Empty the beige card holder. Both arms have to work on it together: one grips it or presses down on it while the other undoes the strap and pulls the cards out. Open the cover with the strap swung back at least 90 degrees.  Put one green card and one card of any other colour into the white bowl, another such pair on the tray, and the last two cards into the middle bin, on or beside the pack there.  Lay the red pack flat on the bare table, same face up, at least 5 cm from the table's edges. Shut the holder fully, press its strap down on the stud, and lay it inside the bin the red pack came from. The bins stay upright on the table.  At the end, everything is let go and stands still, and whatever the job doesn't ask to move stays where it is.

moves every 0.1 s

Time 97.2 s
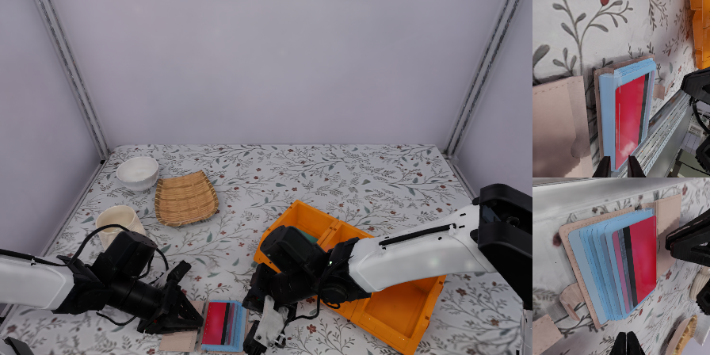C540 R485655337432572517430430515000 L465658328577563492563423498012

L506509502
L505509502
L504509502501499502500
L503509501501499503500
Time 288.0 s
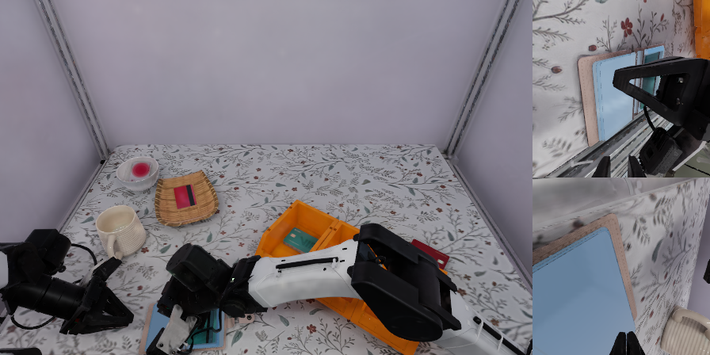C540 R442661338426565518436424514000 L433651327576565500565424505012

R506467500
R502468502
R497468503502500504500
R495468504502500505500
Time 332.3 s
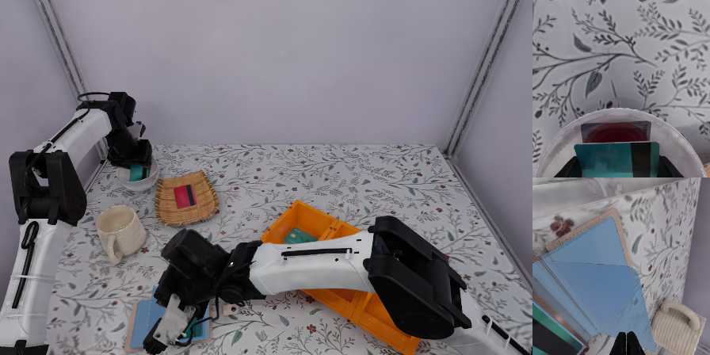C540 R442653339427566518435425514000 L405651445500593537600501497054

hold
hold
L500499501500500500514
L500499501500500500510
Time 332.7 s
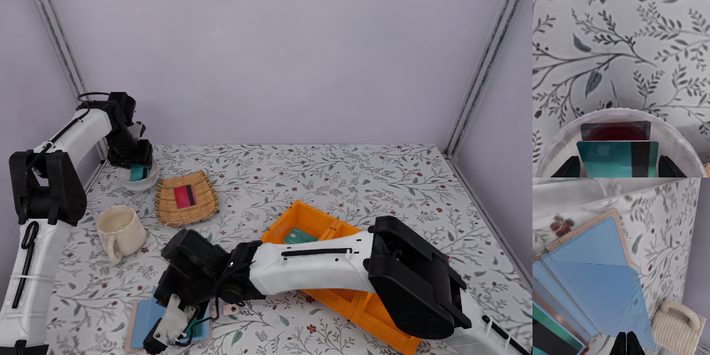C540 R442653339427566518435425514000 L405651445500593537600501497062

L500499501500500500506
hold
L500497500
L499497501
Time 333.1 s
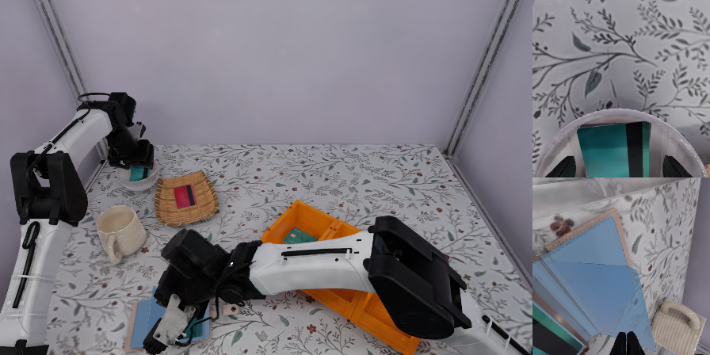C540 R442653339427566518435425514000 L405652445500593537600501497064

L500498501
L500498501
hold
L500490498502500500500
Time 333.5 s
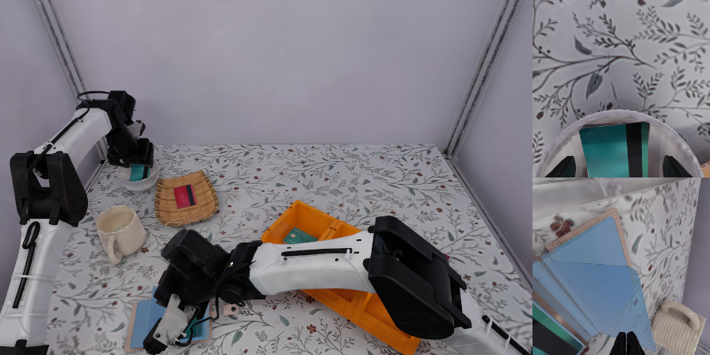C540 R442653339427566518435425514000 L405651445500593538600501497064

L500478497504500500500
L500466496506500500500
L501446499510500500500
L501442504512500500500
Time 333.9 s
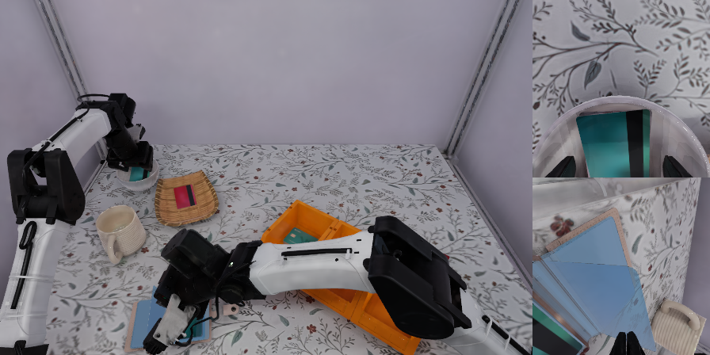C540 R442653339427566518435425514000 L405650443500593536600501497064

L501450505511500500500
L500467503508500500500
L500478503506500500500
L500480503505500500500
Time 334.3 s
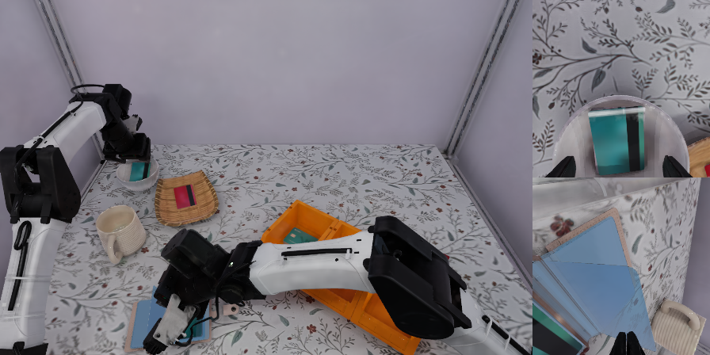C540 R442653339427566518435425514000 L405644443500592539600501497064

L501479503506500500500
L500481504505500500500
L500487503504500500500
L500495502
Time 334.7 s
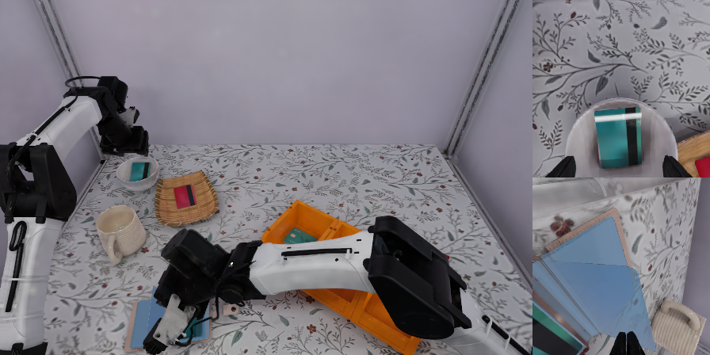C540 R442653339427566518435425514000 L405638444500590544600501497064

L500503502
L500505500
L500505500
L500505500
L500505500
L500505500
L500505500
L500505500
L499505500
L500505499
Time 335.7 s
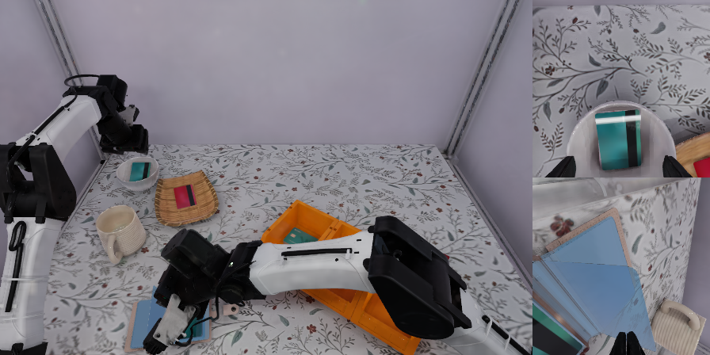C540 R442653339427566518435425514000 L405638444500589545600501497064

L500506499
L500506499
L500506499
L499505499
L500504499
